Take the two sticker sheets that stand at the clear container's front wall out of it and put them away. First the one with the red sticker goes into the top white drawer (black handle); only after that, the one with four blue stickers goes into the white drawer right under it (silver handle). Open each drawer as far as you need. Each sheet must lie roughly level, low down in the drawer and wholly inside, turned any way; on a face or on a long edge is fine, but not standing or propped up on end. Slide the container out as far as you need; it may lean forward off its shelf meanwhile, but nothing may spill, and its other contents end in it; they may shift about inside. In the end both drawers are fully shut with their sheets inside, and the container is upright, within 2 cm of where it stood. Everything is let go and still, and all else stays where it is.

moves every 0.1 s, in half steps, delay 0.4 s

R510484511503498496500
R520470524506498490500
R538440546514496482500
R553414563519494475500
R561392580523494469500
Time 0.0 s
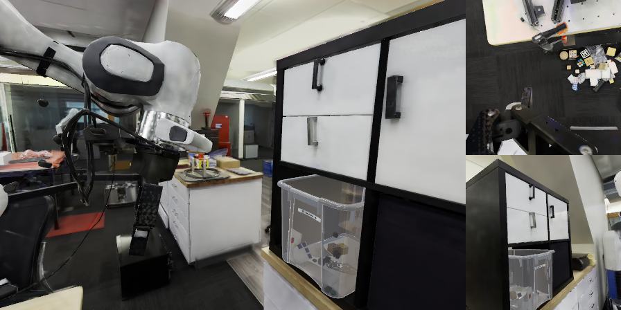C508 R463557334482594472463520591088e366465310

R566380586526492465500
R568378589527492465500
R569378591527492465500
R569378591527492465500
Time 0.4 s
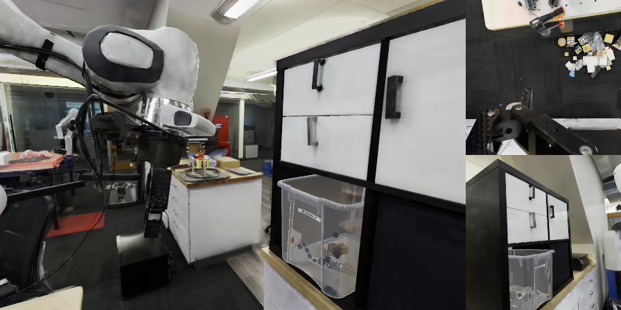C508 R469550339491597477463518591088e365465309

R569380591527492465500
R569380591527492465500
R569380591528492466500
R569380591528492466500
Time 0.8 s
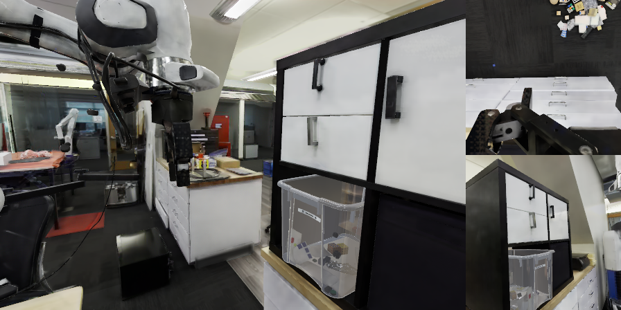C508 R480533352511599489461514591088e364466307

R571380592528492466500
R574382593528492466500
R577384594526492467500
R577384596526492467500
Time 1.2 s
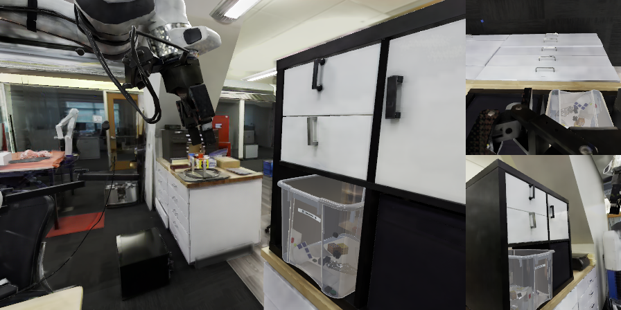C508 R490516364530595504459510591088e364466306

R577382596527492469500
R577384594525492470500
R576386592526492472500
R568402581522494476500
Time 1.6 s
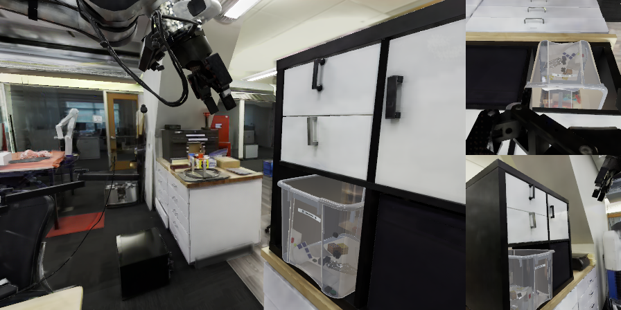C508 R500499377548586518456506590088e366465306

R558418570517496481500
R541446549513498489500
R526466532509498496500
R514480520
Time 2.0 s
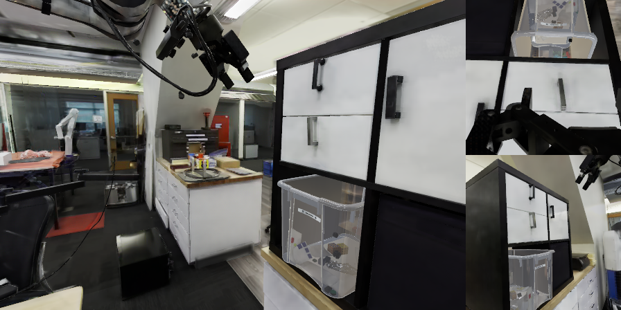C508 R510482389561573531453503588088e371463309

R509484514
R508486512
R508488512
R507490510
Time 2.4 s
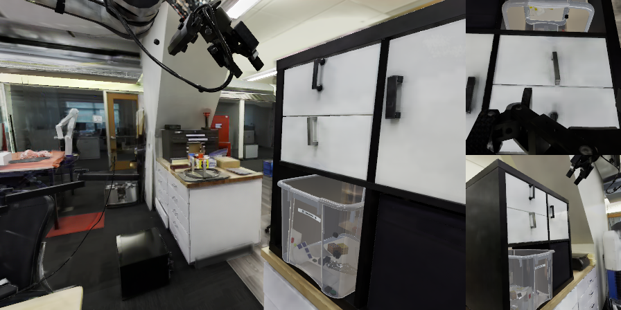C508 R515475395565568535451502587088e375462311

R505496506
R504498505
hold
hold
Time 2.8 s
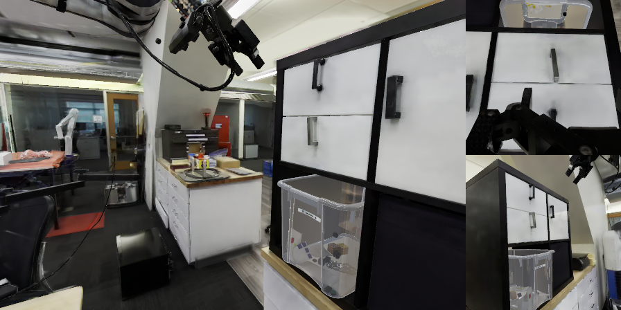C508 R516474396565567536451500587088e376461311

hold
hold
hold
hold
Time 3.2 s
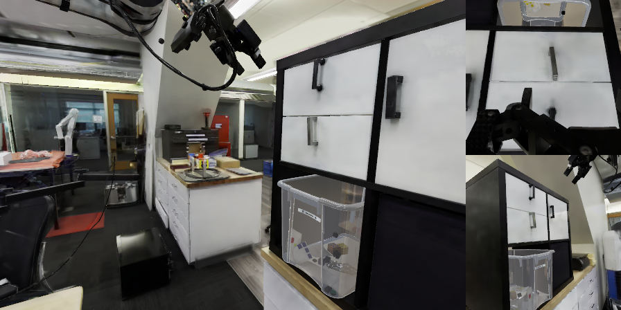C508 R516474397564567537451499587088e377461312

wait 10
R517496507500500500469
R536490518500500500469
R561484530500500500472
R585480543498502501482
R599480548498502501492
R607480551
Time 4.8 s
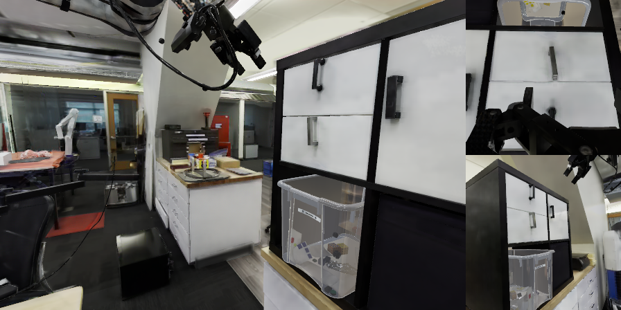C508 R517473397565567537451499587080e378461312

R611478551
R612476548
R591480536
R592482533
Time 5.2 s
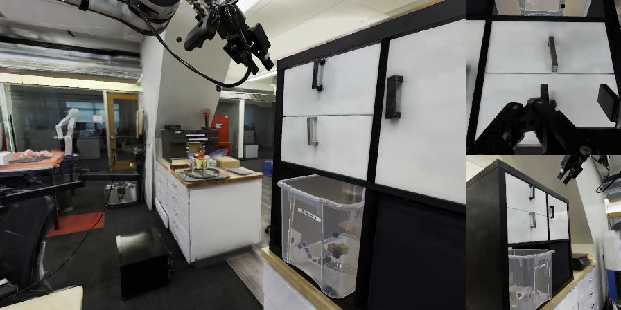C508 R525471402564567537451499587057e385459316

R593484535
R598484537494502501500
R579488526494502501500
R577496525494502501500
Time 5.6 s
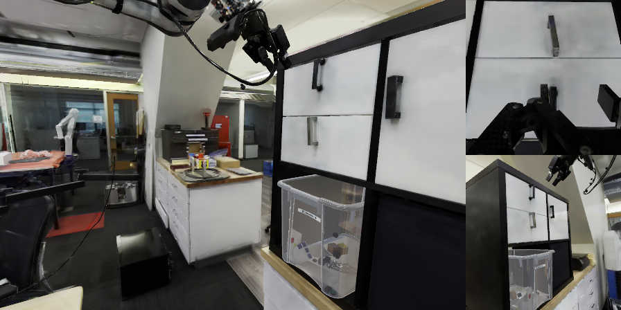C508 R537468409565566538451498587057e398458323

R573502522494502501500
R568504521492502502500
R561504517492502502500
R555506513492502502500
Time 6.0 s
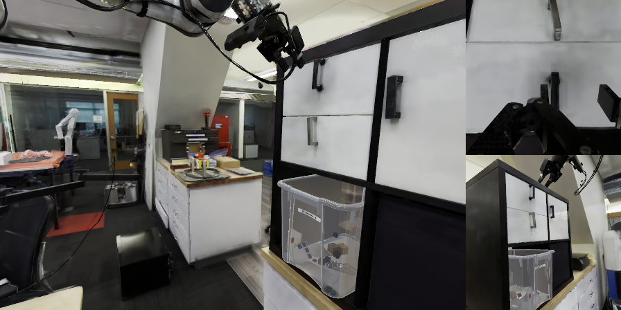C508 R547467415565566539451497587057e408459329

R549504510494502501500
R541504507494502501500
R536504505494502501500
R532506502494502501500
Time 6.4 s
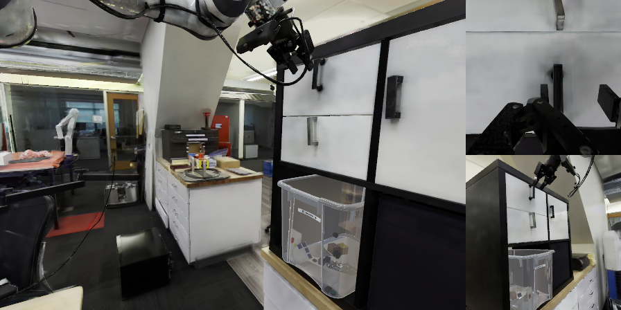C508 R555467418565566538451497587057e416461333

R531506500494502501500
R531506500492502502500
R526506499492502502500
R522504496494502501500
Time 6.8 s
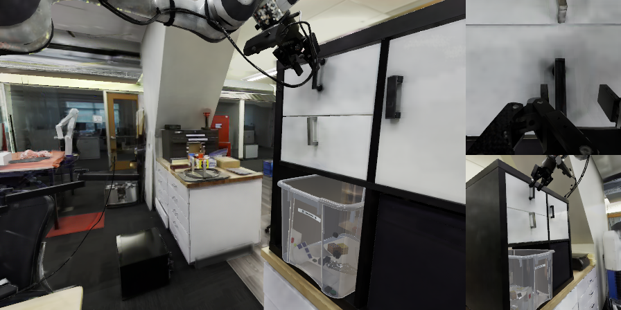C508 R559468421565566538451497587057e421463336

R517504494494502501500
R514502493494502501500
R512502492494502501500
R512502492494502501500
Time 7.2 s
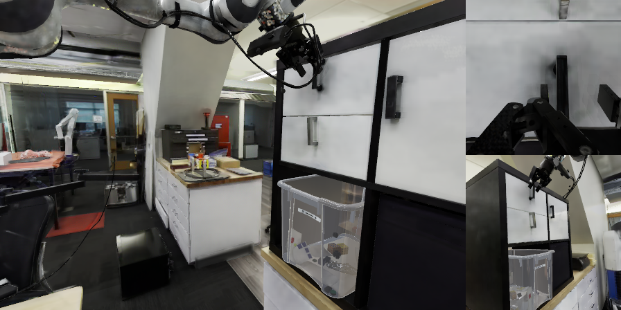C508 R562468422565566538451497587057e423464337

R510504493
R507502497
R504502500
hold
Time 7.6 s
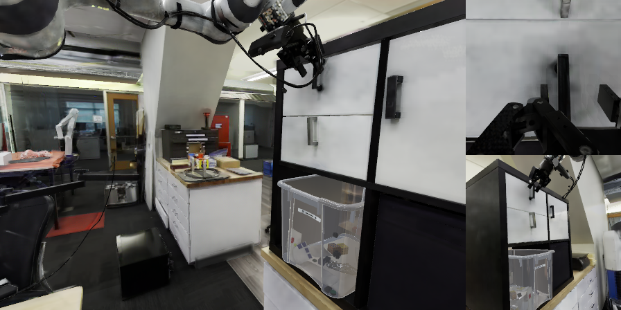C508 R562468422565566537451498587057e424464338

hold
hold
hold
hold
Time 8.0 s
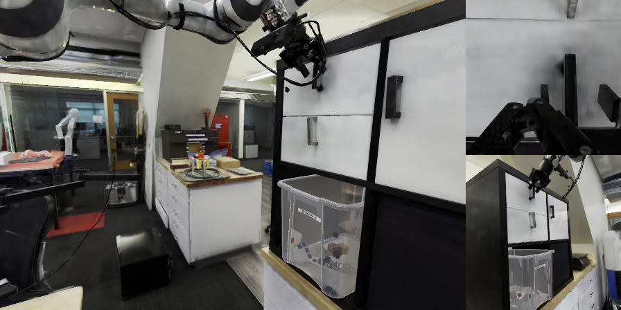C508 R564469421565567536452500588057e425465338

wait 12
R497500499500500500460
R497500499500500500460
R491500495500500500460
R483500493500500500460
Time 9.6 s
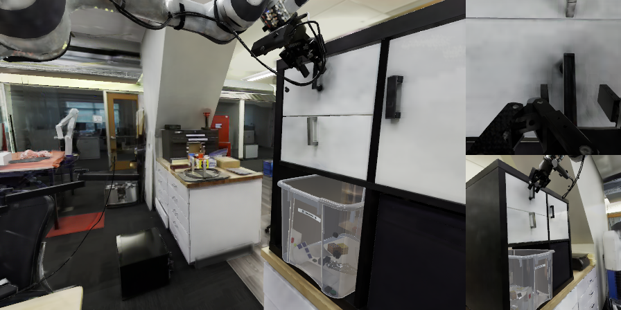C508 R564469421565567536452500588057e426465338

R471500485500500500465
R458502478500500500475
R438502477500500500485
R423502470500498500486
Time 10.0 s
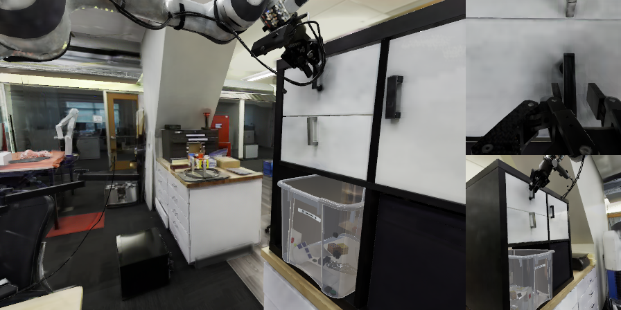C508 R564469421565567536452500588030e425465338

R408502460500498500486
R399502456500498500486
R412502465
R415502466
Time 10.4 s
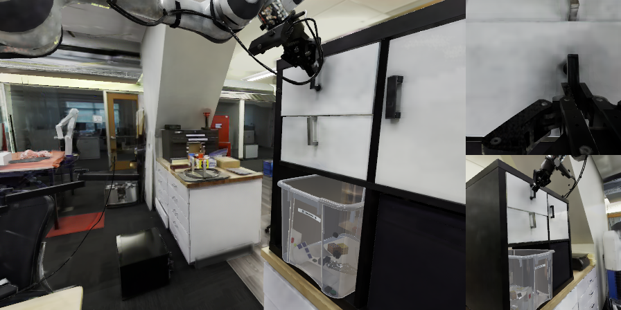C508 R561469419565567535453500588014e422463336

R423502470
R430502474
R445502482
R450502484
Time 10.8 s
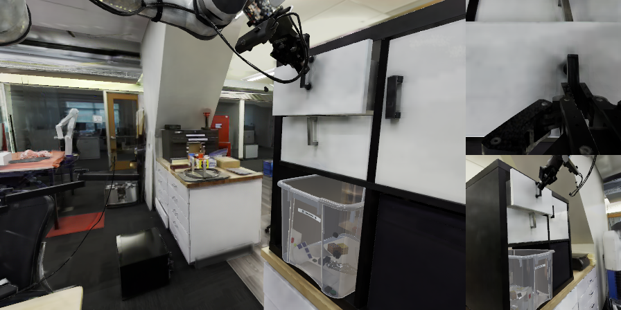C508 R552469414565568534453500589014e413460331

R455500489
R457502490
R460500491
R465500492
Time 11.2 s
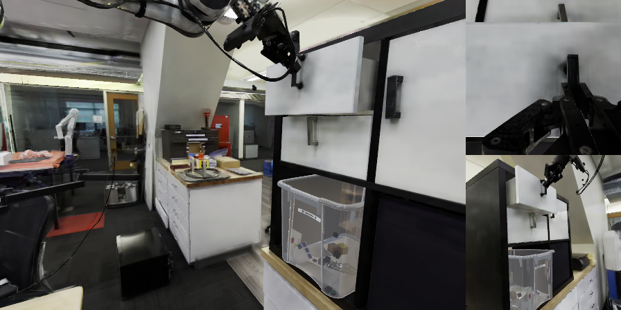C508 R545468410565568534454500589014e406459328

R466500494
R466500494
R466502494501494497490
R469502495501494497490
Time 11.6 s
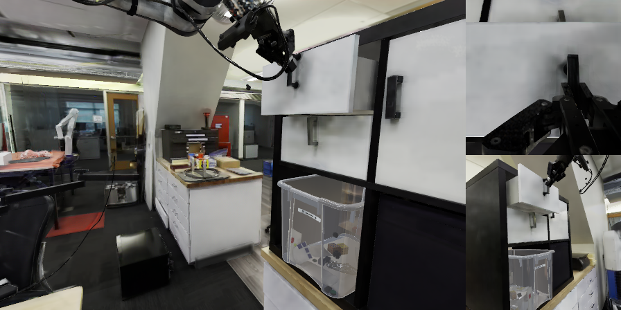C508 R542468408565568534454500589014e402458326

R474502497501494497490
R478500500501494497490
R481500502501494497490
R484500503501494497490
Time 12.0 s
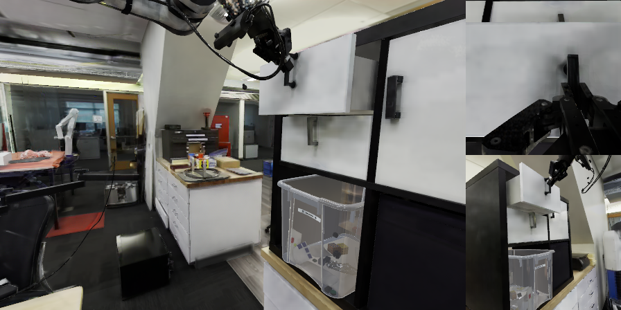C508 R540468407565568534454500589014e400458325

R484500503501494497490
R484500503501494497490
R484502503501494497490
R492500502502498499540
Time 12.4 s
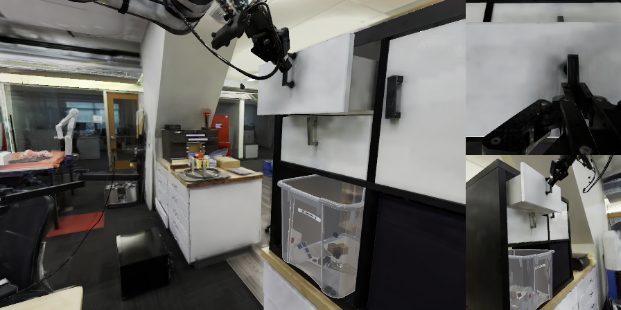C508 R539468406565568534454500589014e399458324

R502500499500500500540
R483500488500500500540
R465500479500500500533
R440510467495498498524
R419518457490494498514
R420522459488492497505
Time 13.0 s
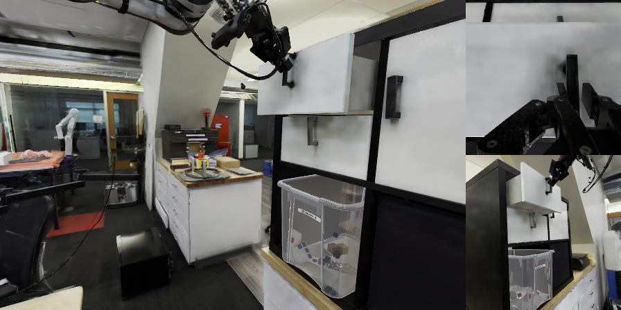C508 R539468407565568534454500589028e398458324

R434540470478486495500
R449558482469478491500
R464572495462472490500
R473578504457468490500
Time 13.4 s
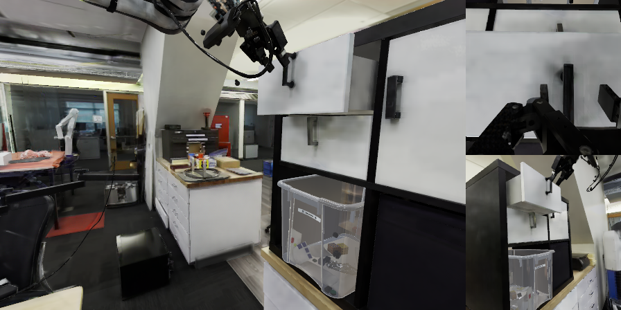C508 R532469404565568533454502589057e393458321

R478574509456466488500
R480570510457466485500
R478568510457466485500
R478566510457464485500
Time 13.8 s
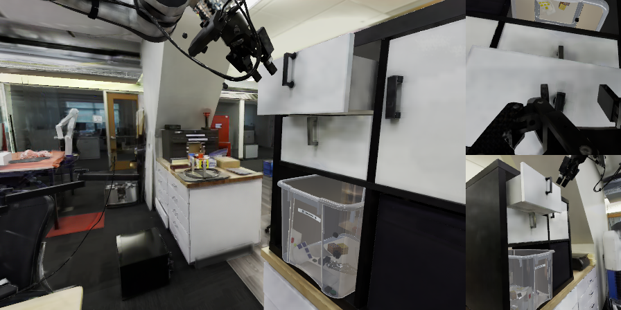C508 R525477401565571527447517583056e387459318

R479566512457464485500
R479564512460464486500
R485566514460464486500
R489570514458464487500
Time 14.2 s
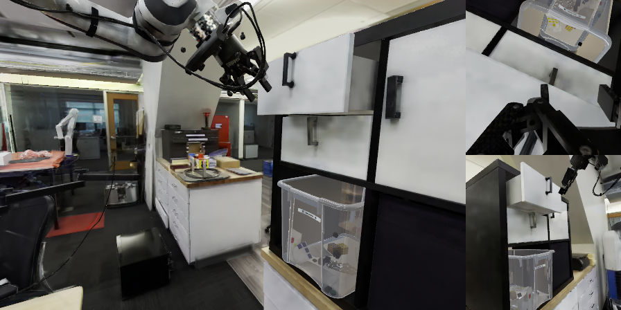C508 R522488402565574519437537569056e386459319

R502576517458464487500
R518584523459464489500
R521562521471472492500
R535564523474474492500
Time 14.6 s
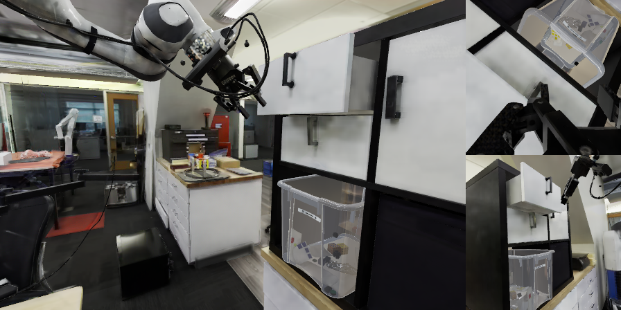C508 R519499404566574512431554549056e385459319

R547564524474474492500
R550564525475474494500
R557572530473474495500
R562576532473474495500
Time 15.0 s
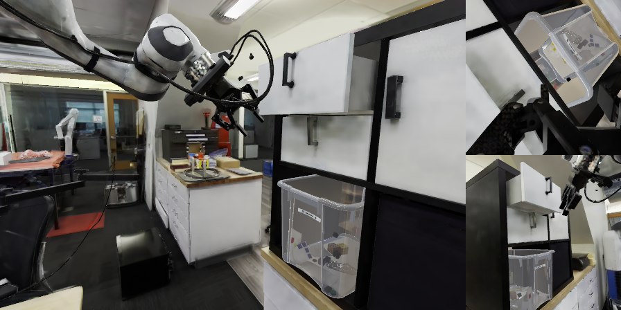C508 R519510405569572506429565528056e387459321

R568574536473474495500
R572574539473474495500
R575574541474474497500
R576574543474474497500
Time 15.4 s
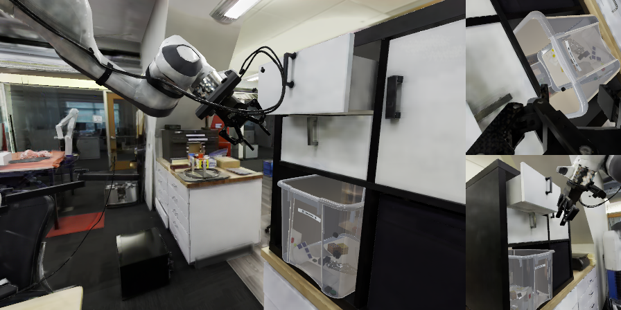C508 R525520406571571502430570511056e394458325

R572572543477474498500
R567564543479476497500
R559554540483478497500
R550544538486480498500
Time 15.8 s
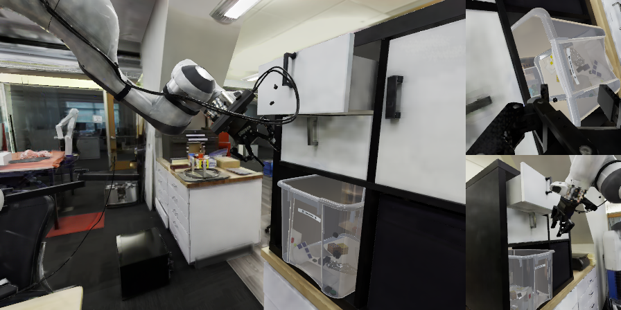C508 R533531408573569498431572493056e403459330

R541534534491484500500
R533528531494486501500
R529524528494488501500
R526520525494488501500
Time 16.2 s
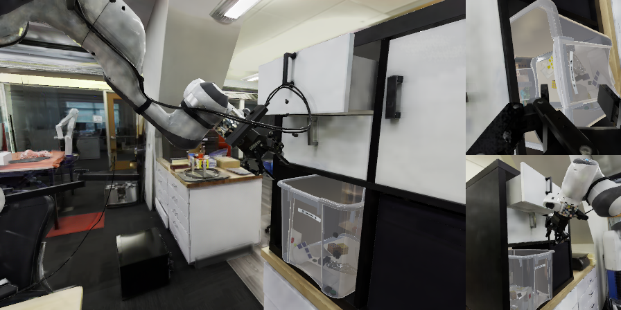C508 R540541410574567496434572479056e414461335

R525520524494488501500
R524520522494488501500
R524522522494488501500
R521520521494490501500
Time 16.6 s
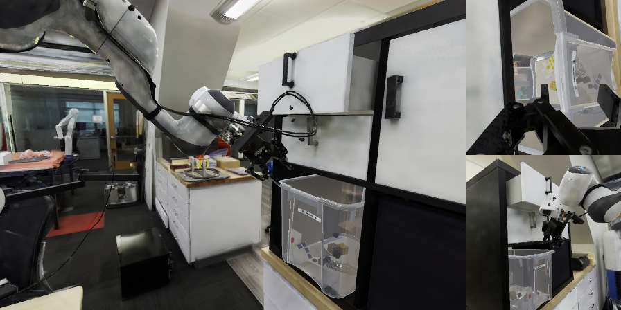C508 R544545412575566496435571473056e418462337

R518516518496492502500
R515510517498492501500
R512506516499494503500
R510506515499494503500
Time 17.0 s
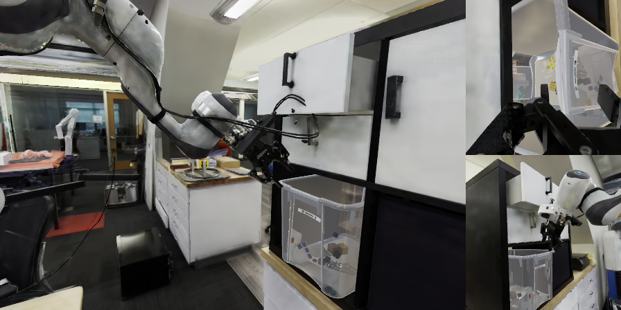C508 R546547413575566495436571470056e421463338

R509506514499494503500
R508508512499494503500
R505506511
R502504508
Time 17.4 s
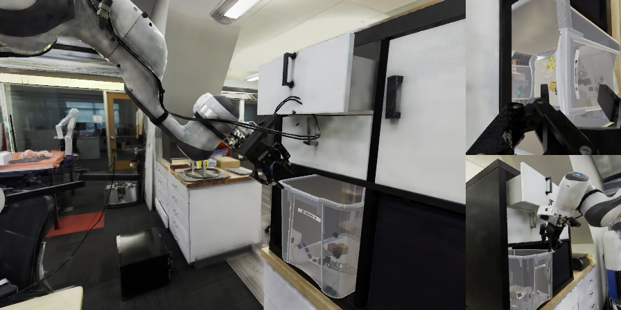C508 R547548414576565495437571468056e422464338

R500502504
hold
hold
hold
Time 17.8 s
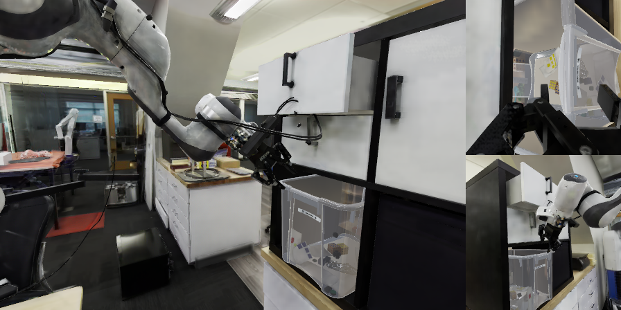C508 R548548415575566496437570466056e423464339

hold
hold
hold
hold
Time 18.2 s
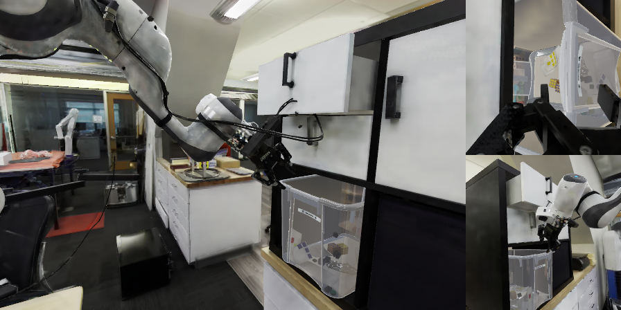C508 R548549416575566497437570466056e424465339

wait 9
R513514496
R530528494
R546544493
R556554497
R560554504
R560548509
R553540512
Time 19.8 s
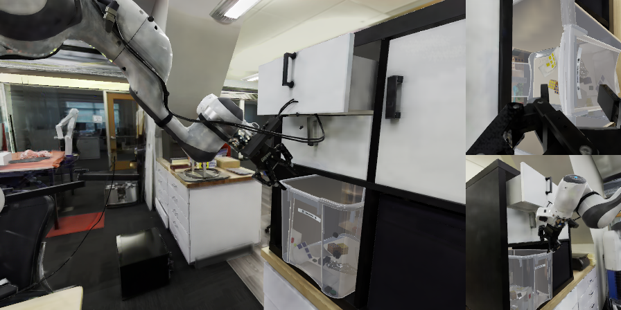C508 R549550414575566497436570466056e425465339

R546530513505500496500
R542524513505502496500
R537520511505502496500
R537520511505502496500
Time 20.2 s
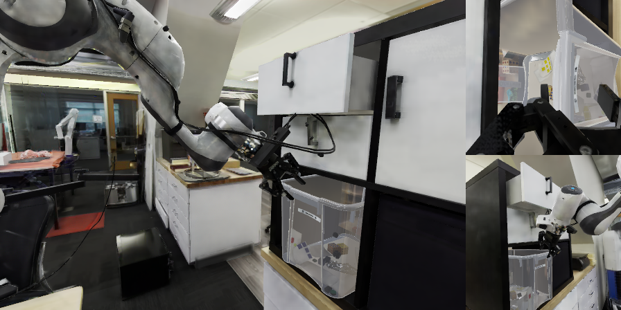C508 R554556412574567496436568465056e430468341

R534520510505500496500
R533520508505500496500
R530518508505500496500
R527514509506502495500
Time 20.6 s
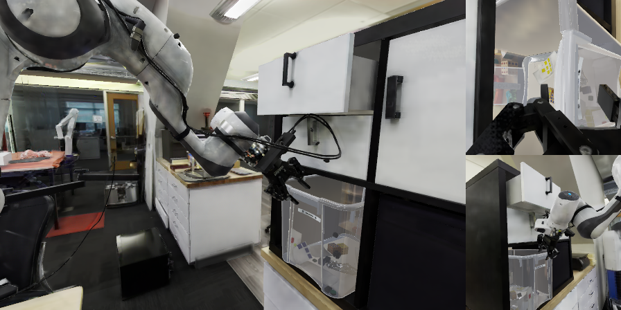C508 R558559412574567496436568465056e433470342

R522510509507502497500
R519508511505500497500
R518506509505500497500
R517508507
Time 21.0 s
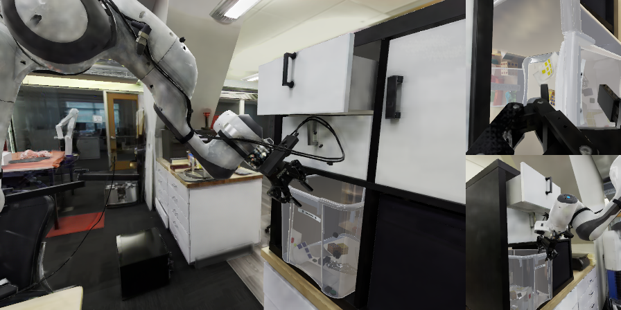C508 R560561412574567496436568464056e435471343

R514508506
R510508506
R505504506
R500500504
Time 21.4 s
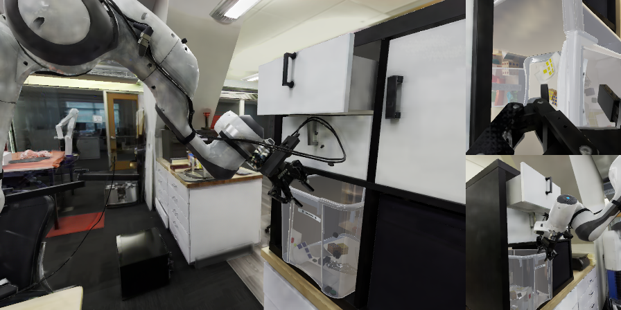C508 R561561413574567496436569465056e436471343

R499496503
R497496499
R496498497
R498498496
